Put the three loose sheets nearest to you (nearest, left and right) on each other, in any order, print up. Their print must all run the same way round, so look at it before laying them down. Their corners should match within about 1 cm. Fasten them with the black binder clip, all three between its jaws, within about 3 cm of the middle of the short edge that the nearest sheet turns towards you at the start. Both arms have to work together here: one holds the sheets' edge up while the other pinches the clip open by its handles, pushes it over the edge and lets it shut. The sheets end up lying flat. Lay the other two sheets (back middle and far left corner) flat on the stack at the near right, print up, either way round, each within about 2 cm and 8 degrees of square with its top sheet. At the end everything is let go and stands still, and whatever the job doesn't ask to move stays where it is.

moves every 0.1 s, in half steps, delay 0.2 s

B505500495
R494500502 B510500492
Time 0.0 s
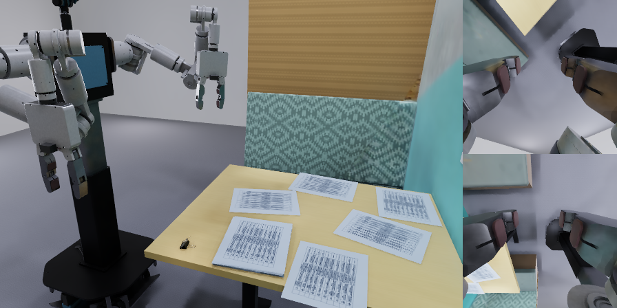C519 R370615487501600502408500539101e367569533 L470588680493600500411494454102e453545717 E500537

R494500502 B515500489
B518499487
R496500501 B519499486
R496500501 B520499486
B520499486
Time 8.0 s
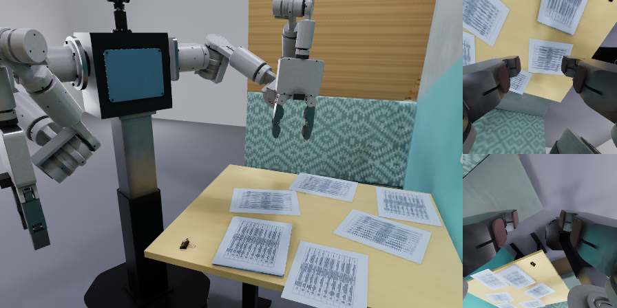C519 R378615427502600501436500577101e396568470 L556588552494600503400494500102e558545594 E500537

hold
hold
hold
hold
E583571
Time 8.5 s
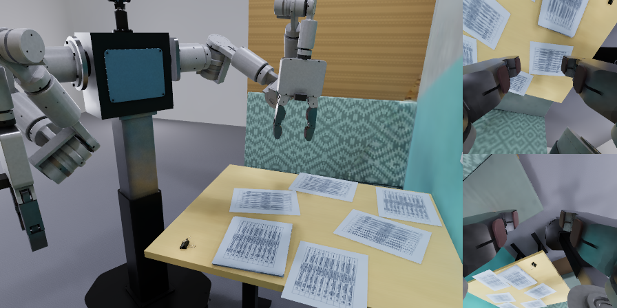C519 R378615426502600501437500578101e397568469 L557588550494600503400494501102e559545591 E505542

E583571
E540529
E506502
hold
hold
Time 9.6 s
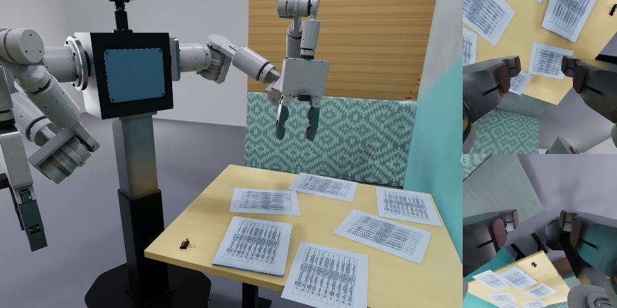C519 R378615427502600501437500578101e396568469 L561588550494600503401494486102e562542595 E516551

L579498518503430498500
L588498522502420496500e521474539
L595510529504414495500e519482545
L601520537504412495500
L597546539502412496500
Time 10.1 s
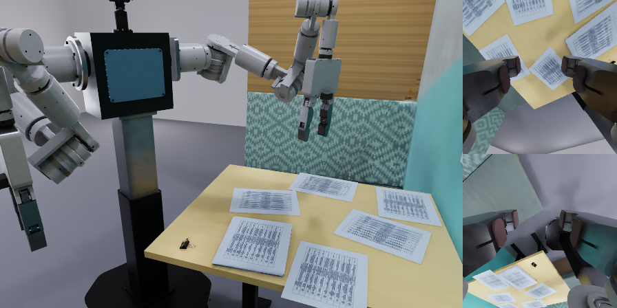C519 R378615427502600501437500578101e396568469 L585589555497600502439499421102e567539605 E516551

L594568542502414499500
L587586546502420499500
L581592548503422498500
L578596550502424499500
L577598553501426497500
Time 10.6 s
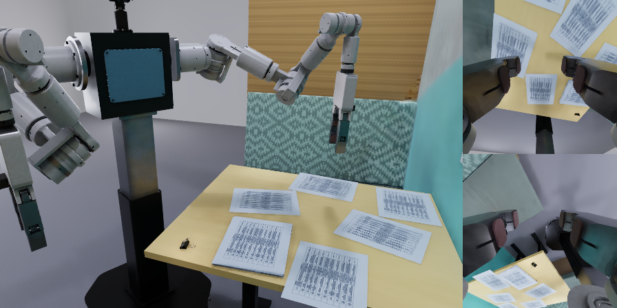C519 R378615427502600501437500578101e396568469 L609608565498600501512501401102e567545614 E516551

L576592558502424499500
L574586559502424499500
L569566555500432500500
L560550552500438500500
L546528542499452498500
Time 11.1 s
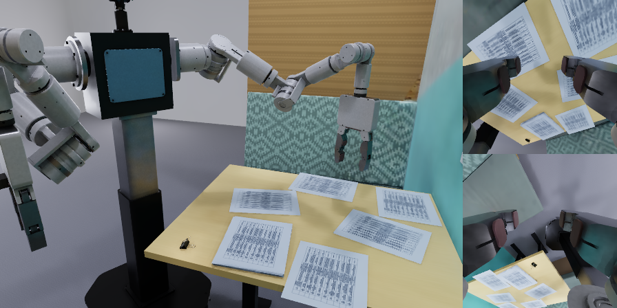C519 R378615427502600501437500578101e396568469 L627629578499600501568501427102e566552620 E516551

L532514531500466500500
L524506522500474500500
L518502517500480500500
L508500509500490500500
hold
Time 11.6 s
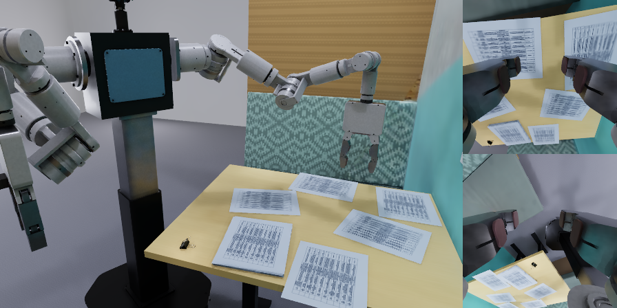C519 R378615427502600501437500578101e396568469 L636633586499600500588501452102e567551621 E516551

hold
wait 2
L501510497500500500494
L498520494500500500494
L491544487500500500490
L488564482500498500484
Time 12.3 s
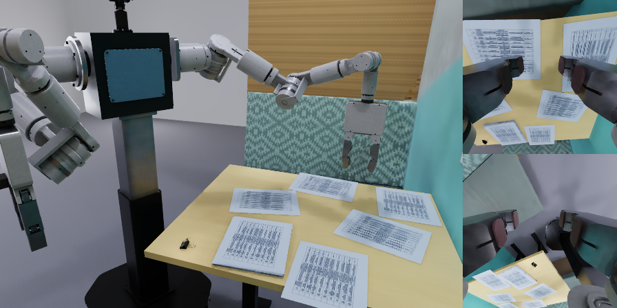C519 R378615427502600501437500578101e396568469 L637634586500600500589500454097e566552621 E516551

L485586481500498500485
L485596481500500500476
L488584489
L494564499501500502489
L497542502501500502492
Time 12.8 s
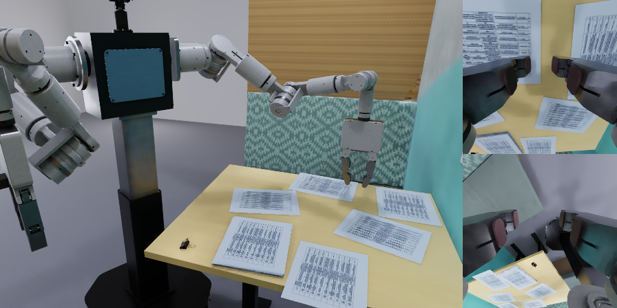C519 R378615426502600501437500578101e396568469 L634656582500600500589500455047e563560621 E516551

L498526501500500500506
L500514500500500500489
L498510501500500500491
L498506501
L500506500500500500489
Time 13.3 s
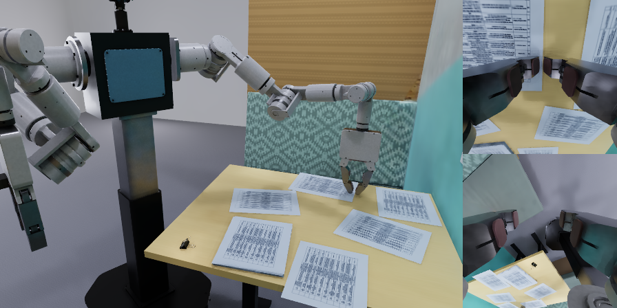C519 R378615426502600501437500578101e396568469 L634662582500600500589500455038e561563620 E516551

L500504500500500500484
L499504498500500500495
L501504497
L500506500
hold
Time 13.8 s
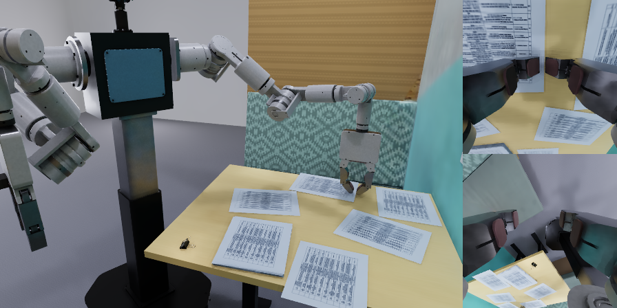C519 R378615426502600501437500578101e396568469 L634663582500600500589500455016e561563620 E516551

hold
L500490500
L500480500
L501470497
L502464499
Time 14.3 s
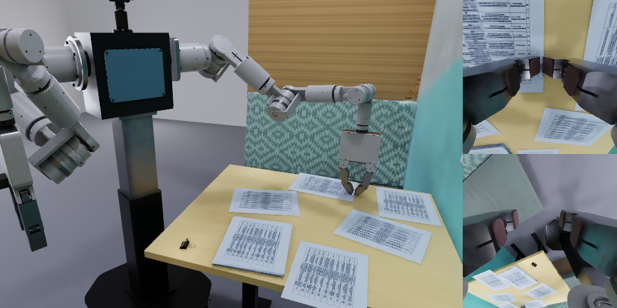C519 R378615426502600501437500578101e396568469 L633662582500600500589500455015e561563620 E516551

L502466499
L502472499
L500486500
L500494500
hold
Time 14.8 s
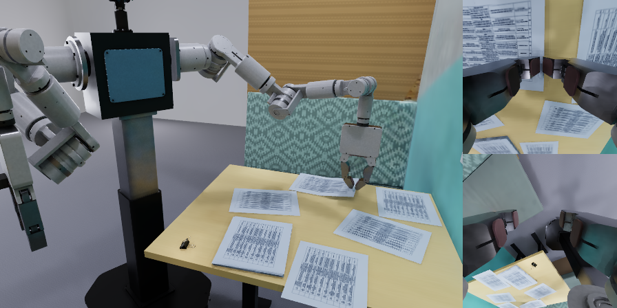C519 R378615426502600501437500578101e396568469 L634655582500600500589500454015e562562621 E516551

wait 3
L499498503498502497500
L500494507496504491500
L500498522495514489500
L499498532494524487500
L512510518496516491500
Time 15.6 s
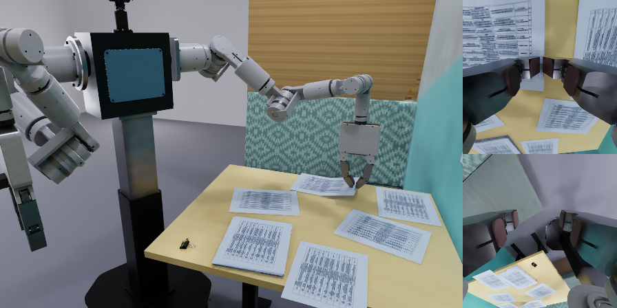C519 R377615427502600501437500578101e396568469 L634654582505600497586494450015e560565624 E516551

L524522496498506497500
L529524486
L530522483
L524516485
L517512486
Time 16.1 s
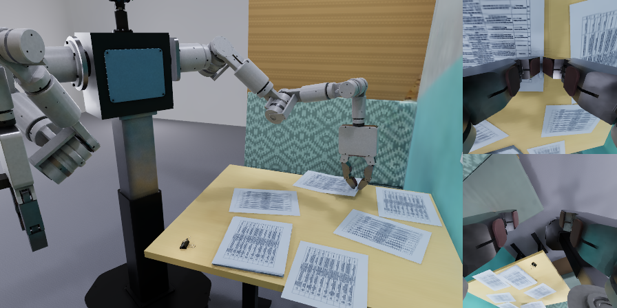C519 R378615426502600501437500578101e397568468 L640659584508600495583490445015e559568629 E516551

L510504493
hold
hold
hold
hold
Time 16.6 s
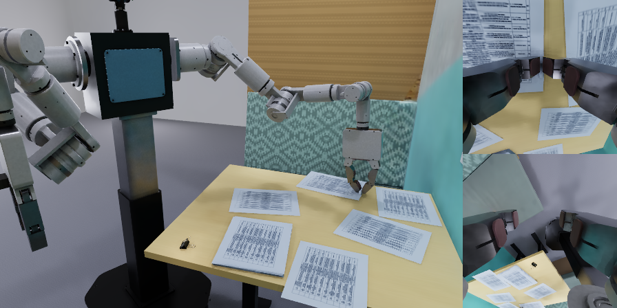C519 R378615426502600501437500578101e396568468 L642661582508599495583490445015e560566626 E516551

hold
hold
hold
L500496500500500500511
L500494500500500500510
L500490500500500500511
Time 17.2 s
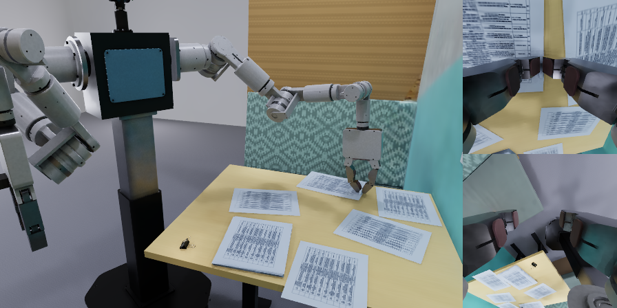C519 R378615426502600501437500578101e396568468 L642661582509599495583490445024e560565626 E516551

L499486498500500500509
L500478500500500500515
L502470499500500500513
L501466497
L498466497500502500500
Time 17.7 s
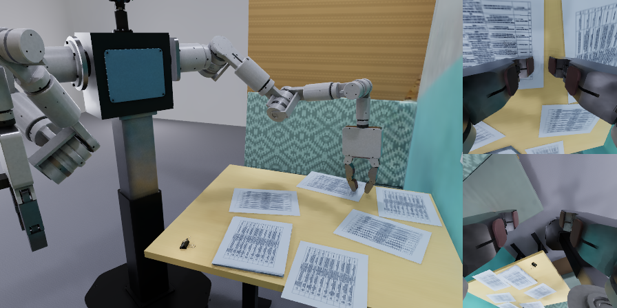C519 R378615426502600501437500578101e396568468 L641656582508600495582490444046e561564626 E516551

L493456493502510499500
L488446489502516499500
L469436475502536499507
L453430464504552500507
L440438458506568498517
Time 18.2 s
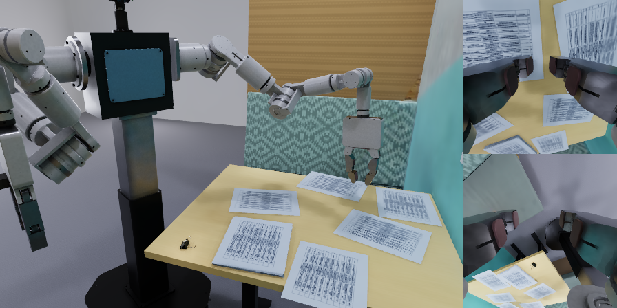C519 R378615426502600501437500578101e396568468 L636642578507600495569492428052e563561626 E516551

L431446452508578497518
L422470453508582497525
L416488452506586498519
L414498458507588500518
L413500461507588500512
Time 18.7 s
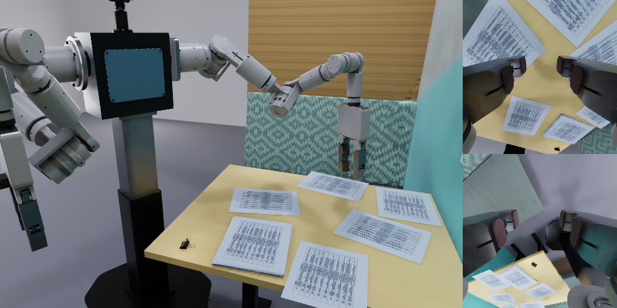C519 R378615426502600501437500578101e396568468 L618633567506600496508496400089e564560626 E516552

L412500464504588500506
L410500468504586500500
L411500472506586501500
L410500475506588501500
L415500479503584501500
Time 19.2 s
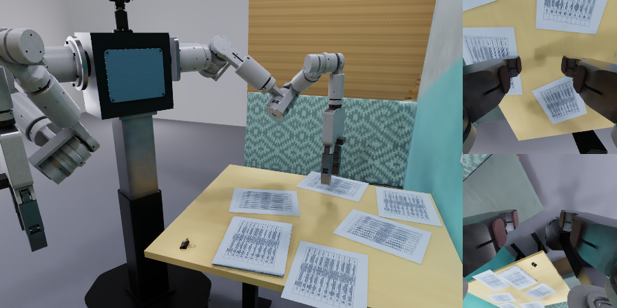C519 R378615426502600501437500578101e396568468 L594633557503600498431500427102e564561627 E516552

L417500482503582501500
L427500487504570502500e497504488
L439500490503560501500e499504487
L452500493501546502500
L463500495501534502500
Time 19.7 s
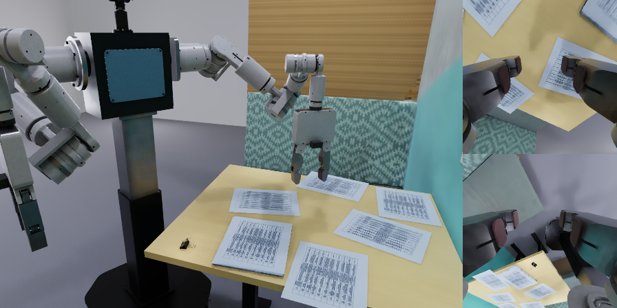C519 R378615426502600501437500578101e396568468 L573633554501600500400501494102e564561625 E516552

L476500496500524500500
L482498498500518500500
L490498499500510500500
hold
hold
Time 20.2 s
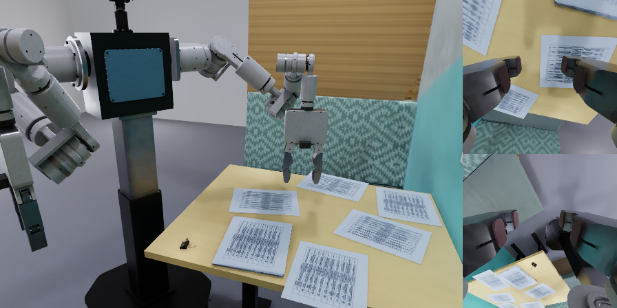C519 R378615426502600501437500578101e396568468 L568633553500600500401501511102e564561625 E516552

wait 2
L500510500500500500495
L500520500500500500495
L499546506500502500487
L499566506500502500484
L497586509501502502479
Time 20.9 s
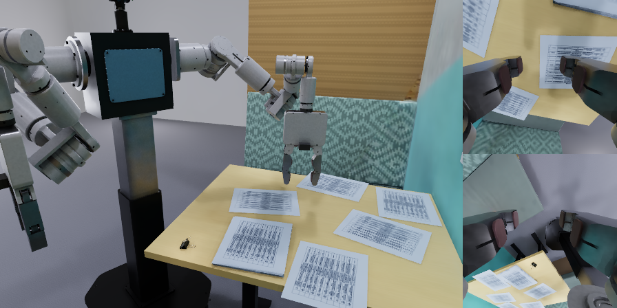C519 R378615426502600501437500578101e396568468 L567640552500600499401501513079e562564627 E516552

L498594508501502502476
L497580509503502501492
L496562505503500501492
L498540501
L498526504
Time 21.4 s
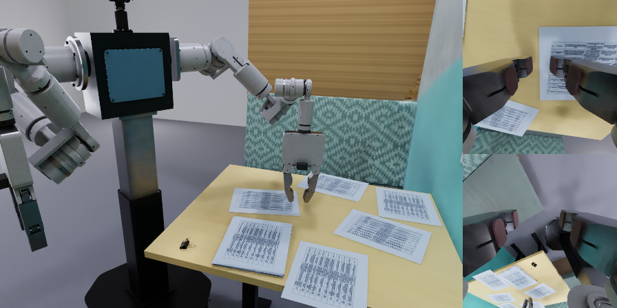C519 R378615426502600501437500578101e396568468 L568658554501600500401501513047e559570631 E516552

L498516501500500500493
L498510501500500500488
L500506500500500500490
L500506500
L500506500500500500496
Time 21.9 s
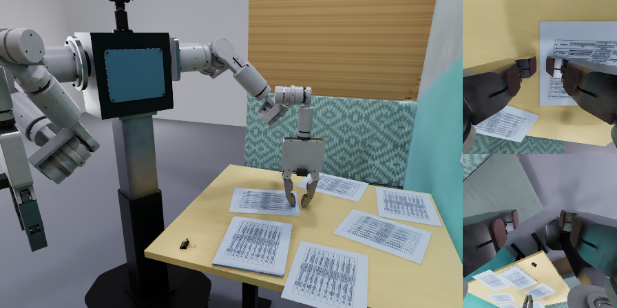C519 R378615426502600501437500578101e396568468 L568662554500600500401500513020e558572632 E516552

L498504501500500500490
L498504501
L500506500
L501504502
hold
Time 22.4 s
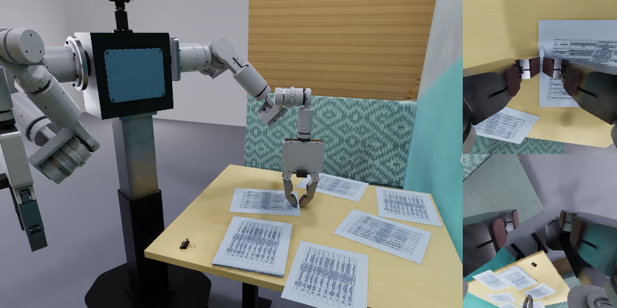C519 R378615426502600501437500578101e396568468 L568663554500600500401500513016e557573632 E516552

L500490500
L500480500
L500470500
L502464499
L501468497
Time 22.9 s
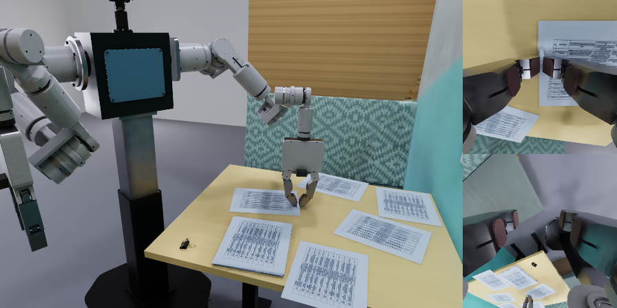C519 R378615426502600501437500578101e396568468 L567660554500600500401500514016e558572631 E516552

L501474497
L502486499
L502494499
hold
hold
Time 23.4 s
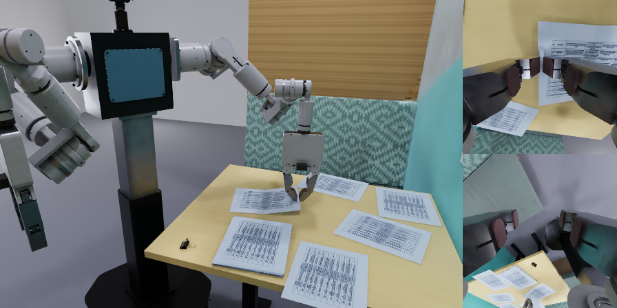C519 R378615426502600501437500578101e396568468 L567656553500600500401500514016e559570631 E516552

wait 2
L509490518
L519480533
L526474540
L526476540
L541468564500518500500
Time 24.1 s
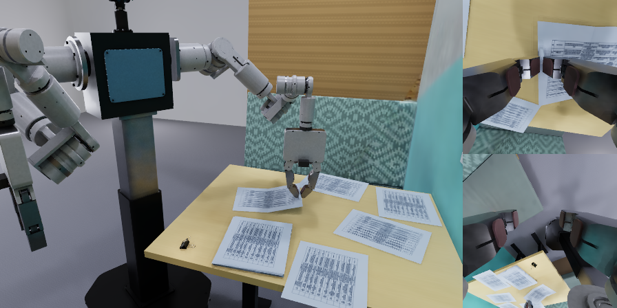C519 R378615427502600501437500578101e396568469 L570652558500600500401500514016e561566636 E516552

L555460588500534500500
L569470606499542498500
Re503502493 L573480615501550497500e508426607
Re503510491 L575490616501538497500e494440601
R499506498e506508494 L575496611499526496500
